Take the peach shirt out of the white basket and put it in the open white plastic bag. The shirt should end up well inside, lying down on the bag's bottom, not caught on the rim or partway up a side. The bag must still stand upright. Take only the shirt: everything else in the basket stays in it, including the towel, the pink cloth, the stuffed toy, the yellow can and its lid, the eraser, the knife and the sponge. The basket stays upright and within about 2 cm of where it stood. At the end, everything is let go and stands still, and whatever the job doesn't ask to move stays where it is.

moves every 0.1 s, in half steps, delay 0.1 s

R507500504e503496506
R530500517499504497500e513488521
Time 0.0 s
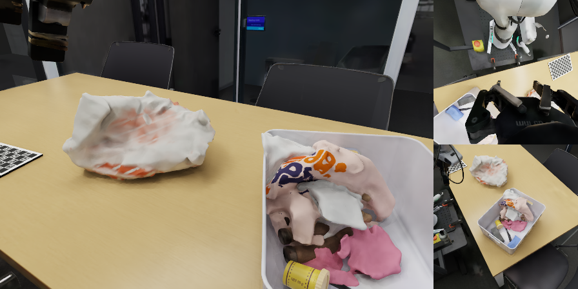C527 R463506308468595498431478569083e396439232

R563498536498508492500e531474547
R604500559496514486500e552462578
R645506580494518483500e575452611
R678516596491520479500e598450639
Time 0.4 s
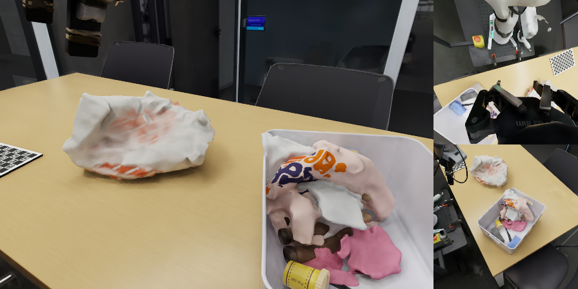C527 R473506314473596501433481572083e401436239

R703532608490520478500e620458661
R721550617488520477500e641472672
R730570622488518477500e656490674
R731588620490516478500e664512669
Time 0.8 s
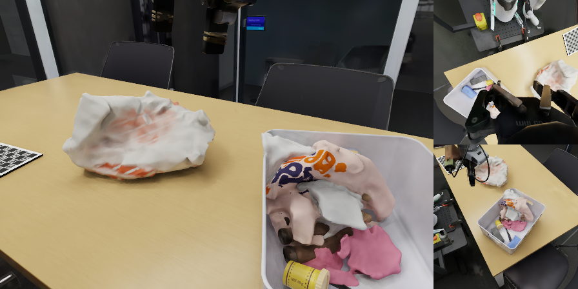C527 R501512330485599501439490578083e416432257

R722602615493514480500e666534657
R706610603494514483500e658550638
R685608591497512485500e645562617
R657598576498510487500e626564595
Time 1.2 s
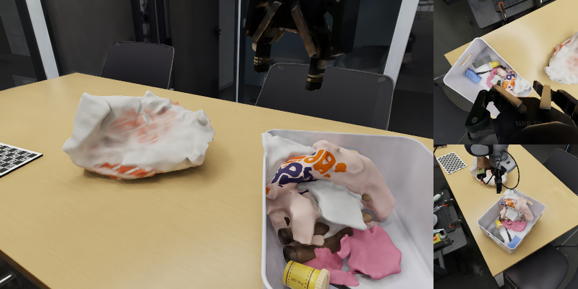C527 R530529345495600500443497582083e436436277

R627580561500508488500e600558571
R589552541500506491500e568544546
R557524525499504493500e541528525
R532502513
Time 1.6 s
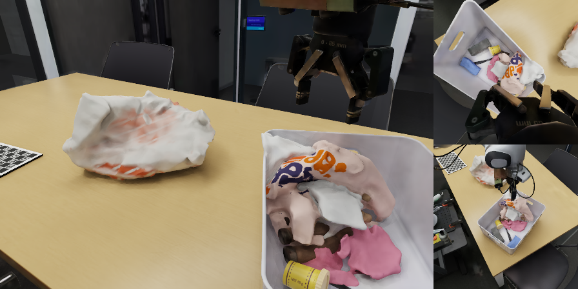C527 R545541352498600500445499584083e448442287

R519492506
R512490502
R511494501
R507496499
